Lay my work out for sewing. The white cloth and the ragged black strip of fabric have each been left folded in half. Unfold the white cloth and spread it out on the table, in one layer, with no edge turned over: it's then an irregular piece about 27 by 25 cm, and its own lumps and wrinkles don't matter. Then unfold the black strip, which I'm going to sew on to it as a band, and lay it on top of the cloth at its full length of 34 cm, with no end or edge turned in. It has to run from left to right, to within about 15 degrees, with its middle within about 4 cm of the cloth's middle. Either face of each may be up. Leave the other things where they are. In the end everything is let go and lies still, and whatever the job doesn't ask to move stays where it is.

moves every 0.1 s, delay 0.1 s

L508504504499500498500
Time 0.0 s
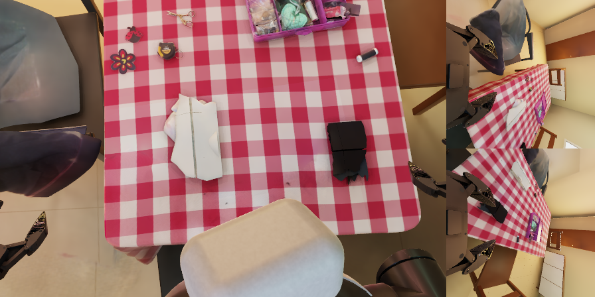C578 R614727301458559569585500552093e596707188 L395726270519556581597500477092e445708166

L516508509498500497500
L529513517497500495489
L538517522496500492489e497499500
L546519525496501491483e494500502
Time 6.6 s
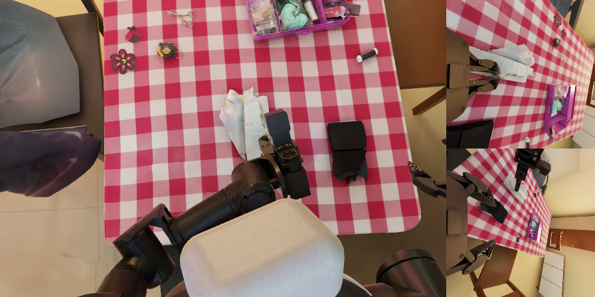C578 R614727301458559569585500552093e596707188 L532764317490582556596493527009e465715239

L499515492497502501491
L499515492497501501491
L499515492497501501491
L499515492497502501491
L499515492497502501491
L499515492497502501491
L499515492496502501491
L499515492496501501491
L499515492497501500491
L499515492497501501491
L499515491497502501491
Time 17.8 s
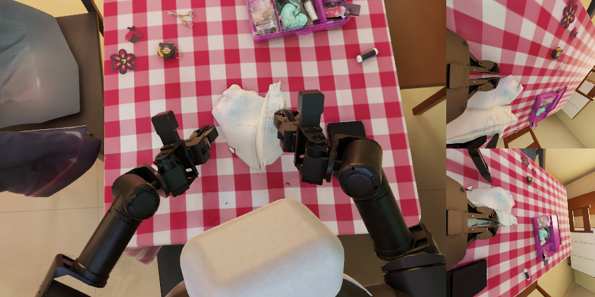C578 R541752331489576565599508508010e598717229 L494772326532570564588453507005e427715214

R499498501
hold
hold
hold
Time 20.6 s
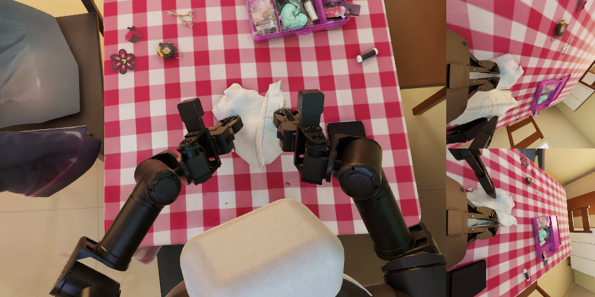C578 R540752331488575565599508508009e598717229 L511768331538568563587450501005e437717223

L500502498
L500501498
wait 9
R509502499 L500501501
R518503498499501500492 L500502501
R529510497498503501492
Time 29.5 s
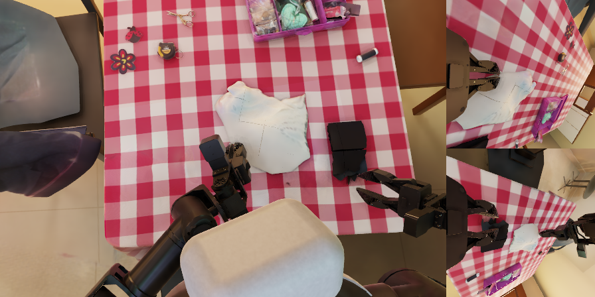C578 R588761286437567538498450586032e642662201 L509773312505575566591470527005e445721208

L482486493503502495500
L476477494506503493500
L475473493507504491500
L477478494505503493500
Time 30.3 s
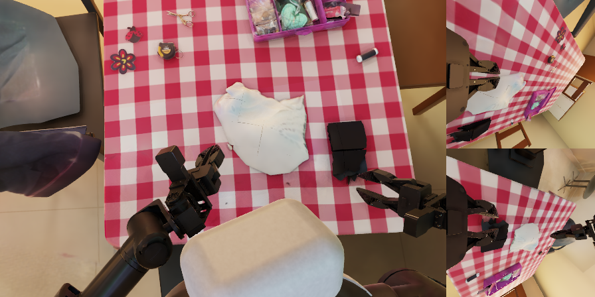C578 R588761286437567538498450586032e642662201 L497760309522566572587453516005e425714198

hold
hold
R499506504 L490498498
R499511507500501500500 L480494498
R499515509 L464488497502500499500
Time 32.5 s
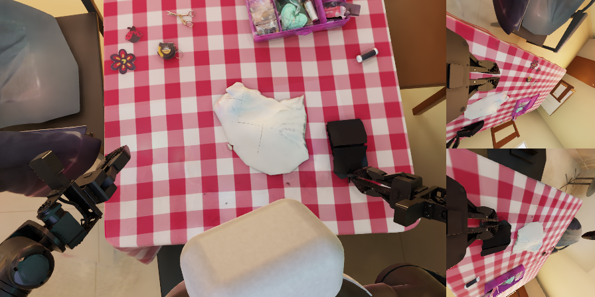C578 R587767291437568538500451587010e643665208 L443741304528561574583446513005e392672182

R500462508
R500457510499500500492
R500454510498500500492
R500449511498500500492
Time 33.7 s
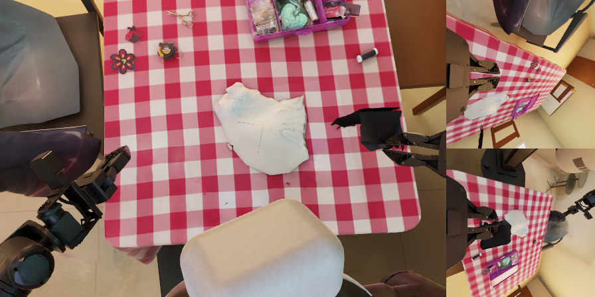C578 R587709297438574526504470595010e641655196 L443742304528561574583446513005e392672182

R499456500496505500492
R499461500496506500492
R499465502496507500492
R499470505496509501492e504501510
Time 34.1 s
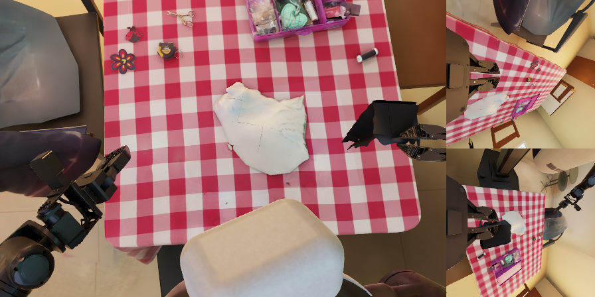C578 R588693297440576525514479597010e642652197 L443742304528561574583446513005e392672182

R499473508496511501492e505501513
R498481513497512501492
R499488518498514501492
R499494518497514502492
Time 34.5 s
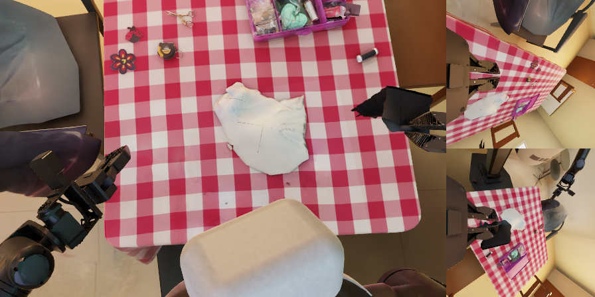C578 R588685301443577531532486594010e644652202 L443742304528561574583446513005e392672182

R499495519497514502492
R499496520497514502492
R500495520497514502492
R500496520497515502492
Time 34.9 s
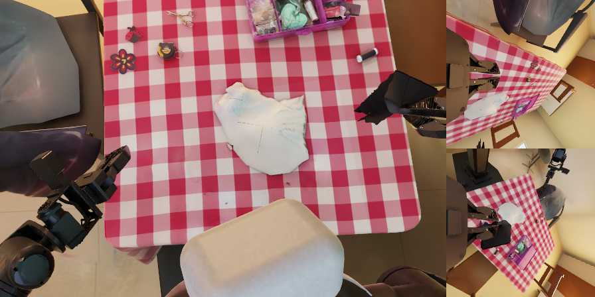C578 R588684308449577538553493585010e646650211 L443742304528561574583446513005e392672182

R500495521498515502492
R499495520499514502492
R499496519499515501492
R499498518499516500492
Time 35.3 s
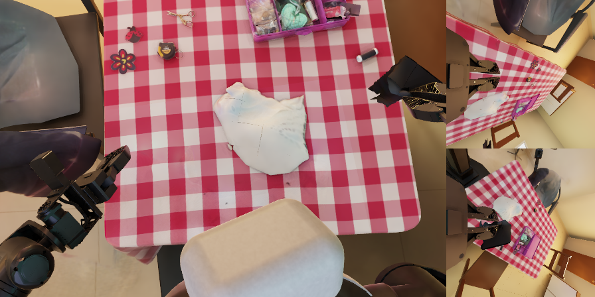C578 R588683316457577547571497570010e647649221 L443742304528561574583446513005e392672182

R500498518499516500492
R500500516499516500492
R499501516500516499492
R499503515500516499492
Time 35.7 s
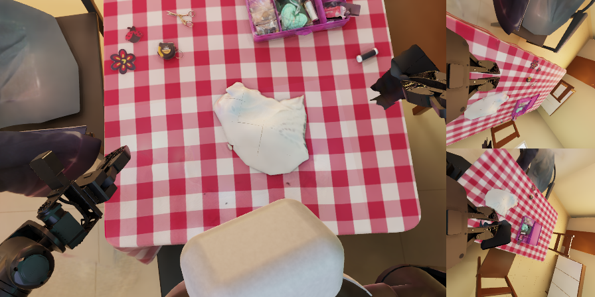C578 R588683324471578556586497550010e647646229 L443742304528561574583446513005e392672182

R499503514500516499492
R499503514500516498492
R498504513500515498492
R497504510500512499492
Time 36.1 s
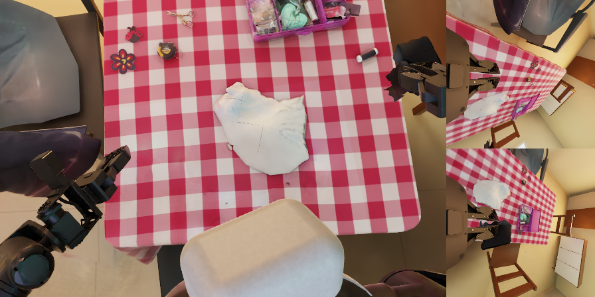C578 R589683331487577562596494527010e647643234 L443742304528561574583446513005e392672182

R498504508500510499492
R498502504500505499492
R497502500
hold
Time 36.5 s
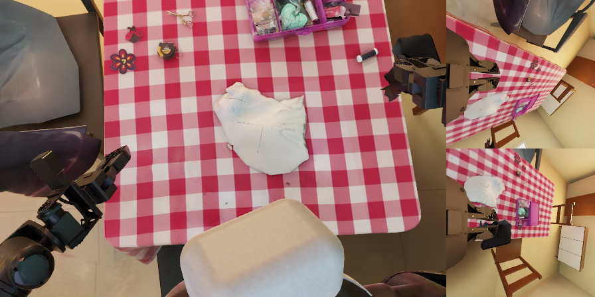C578 R589684334496577563599493516010e646643237 L443742304528561574583446513005e392672182

hold
hold
hold
hold
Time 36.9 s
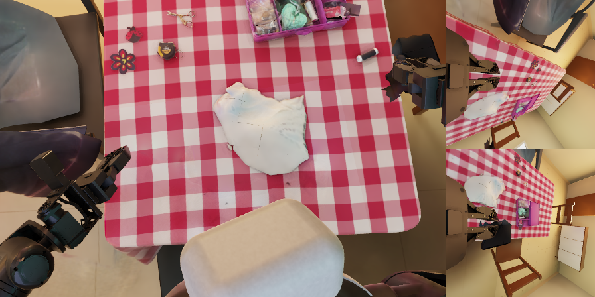C578 R588684334496577563598493516009e646643237 L443742304528561574583446513005e392672182

hold
hold
hold
hold
hold
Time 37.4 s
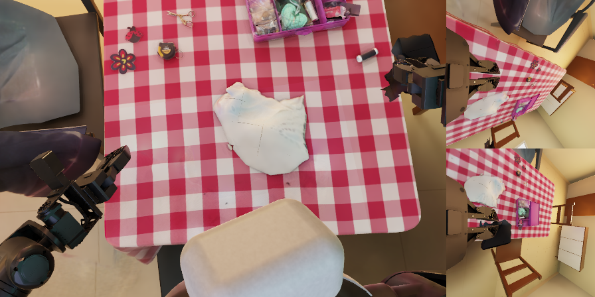C578 R588684334496577563598493516009e646643238 L443742304528561574583446513005e392672182

R496500498
R492500497
R484507495500501500492
R480514494
R475532491499502498492
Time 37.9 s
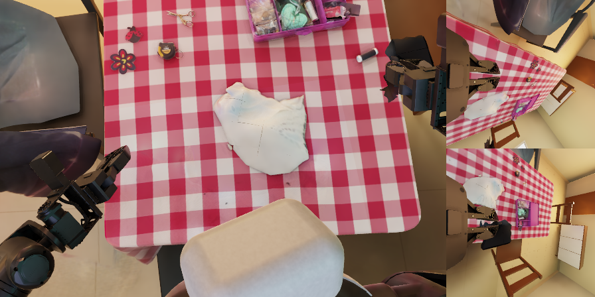C578 R584685333497577564599493514009e646643239 L443742304528561574583446513005e392672182

R475543493499504497492
R466547488498502498492
R462543487499501498492
R457535486
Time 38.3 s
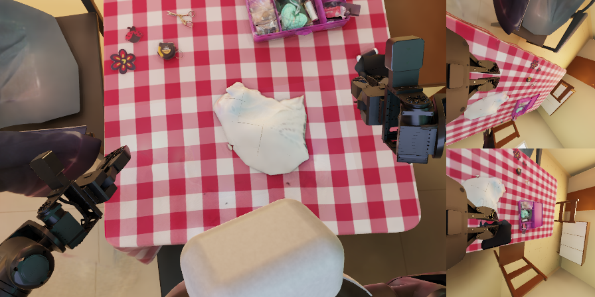C578 R572700330502577564599490508009e644645248 L443742304528561574583446513005e392672182

R454528486
R453521489
R453520489
R454521490
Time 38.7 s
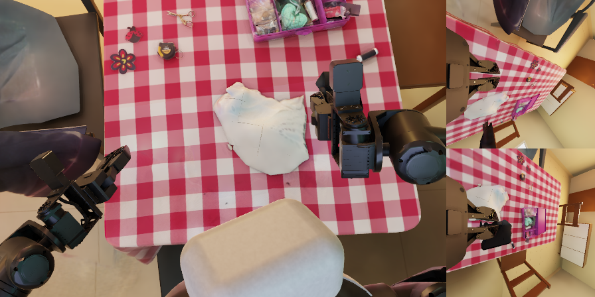C578 R554710326503577564599490508009e635649266 L443742304528561574583446513005e392672182

R455522491e460508546
R455529492499500499492e453503546
R456533493
R456538492
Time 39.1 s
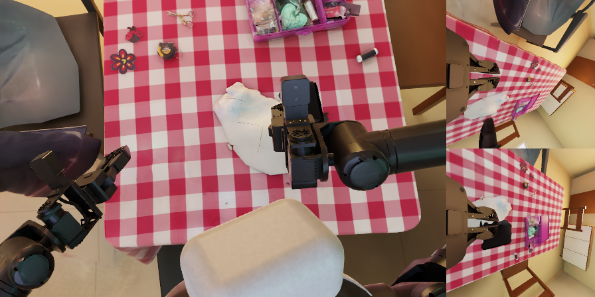C578 R534721323503577563599490507009e617653284 L443742304528561574583446513005e392672182

R458538494501499497492
R460540494501499497492e434504526
R462539495501498498492
R465539495
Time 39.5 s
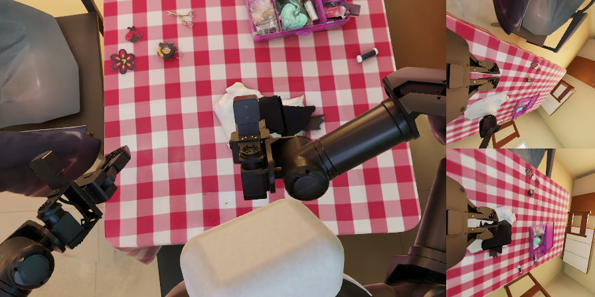C578 R516736320504577564599488508009e591654297 L443742304528561574583446513005e392672182

R466538494499500499492e451519504
R469534495e453514501
R471529496
R475527496
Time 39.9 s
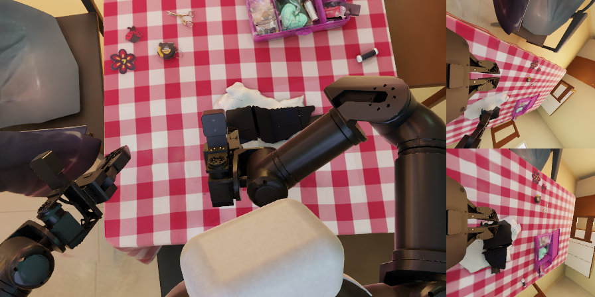C578 R502750318504577563599488508009e572662298 L443742304528561574583446513005e392672182

R477526495500500499492
R482526497
R486526498
R489521498
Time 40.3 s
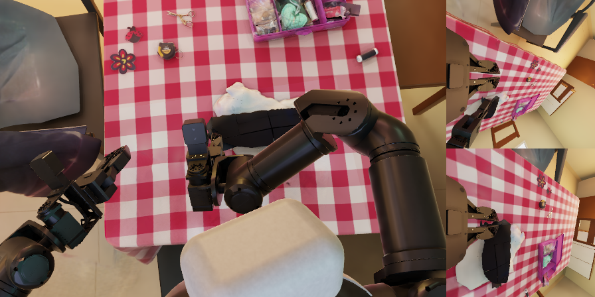C578 R494760316505577564599487508009e562670296 L443742304528561574583446513005e392672182

R490516497
R491509498
R492504499
R494501499
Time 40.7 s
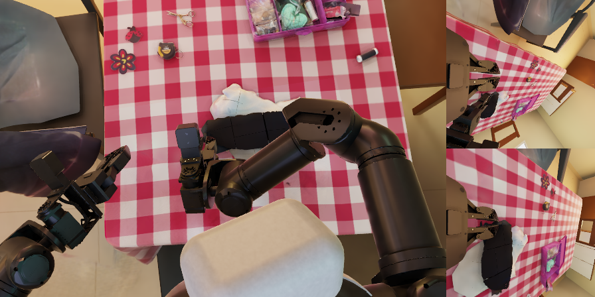C578 R490766316506577564599486508009e557674294 L443742304528561574583446513005e392672182

R496500499
hold
hold
hold
R499500500500499500520
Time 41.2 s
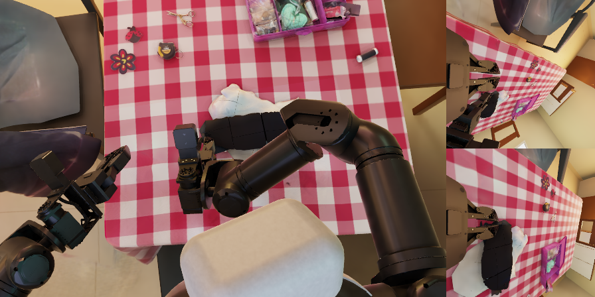C578 R489766315506577564599486508009e556674293 L443742304528561574583446513005e392672182

R500500500500499499520
R500500501500500499516
R501499501500500500506
R501500501
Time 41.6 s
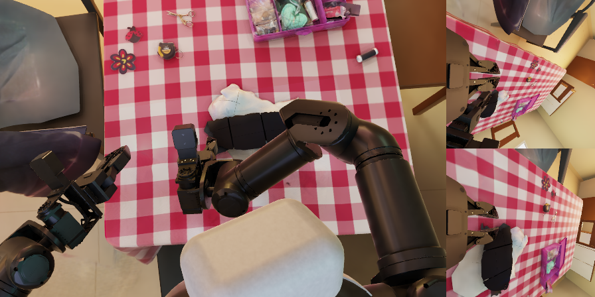C578 R489766315505577563599486509027e556674293 L443742304528561574583446513005e392672182

hold
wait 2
R498491498500500503500
R495481496500500506500
R500468494500500508500
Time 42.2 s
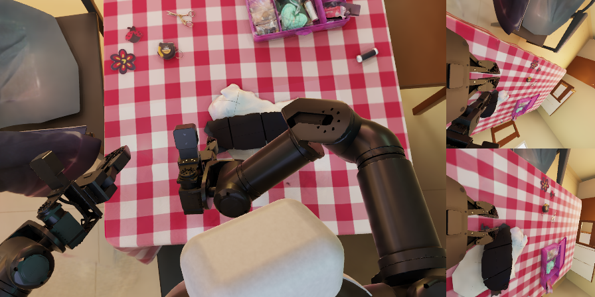C578 R488764315503577563599489509028e558673294 L443742304528561574583446513005e392672182

R508460492501499509500
R523456492502498509500
R534455491502497508500
R551468491502498505500
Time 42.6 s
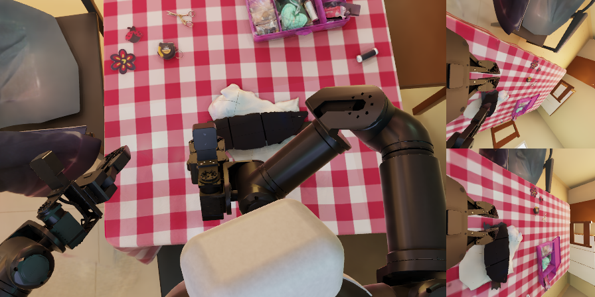C578 R494747312492576565599502511028e571666297 L443742304528561574583446513005e392672182

R561479490503498505500
R569489489502499503500
R570491489502499503500
R570491490502499503500
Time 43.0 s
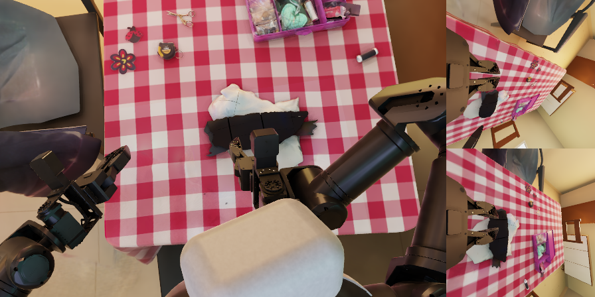C578 R518738309484571568599509515028e597658294 L443742304528561574583446513005e392672182

R572493489502500503500
R570491490503500503500
R571492490502500503500e590475388
R565491492502501503500e552455424
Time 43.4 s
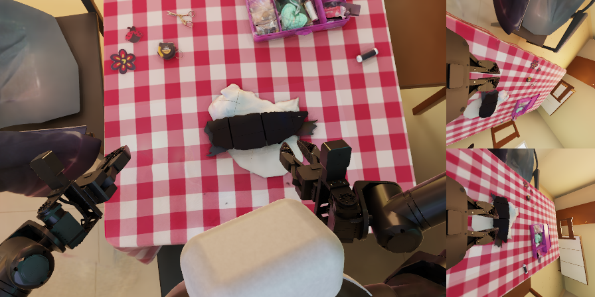C578 R546734305478567571597513519028e628648275 L443742304528561574583446513005e392672182

R557488494503502505500e508443476
R551490494503500503500e492445501
R549495495e490456503
R530500497
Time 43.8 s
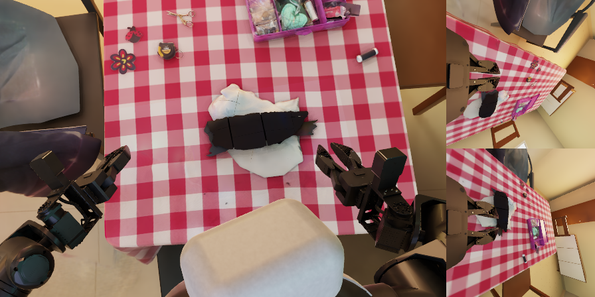C578 R564730303473563573596519519028e637633260 L443742304528561574583446513005e392672182

R508500499
hold
hold
hold
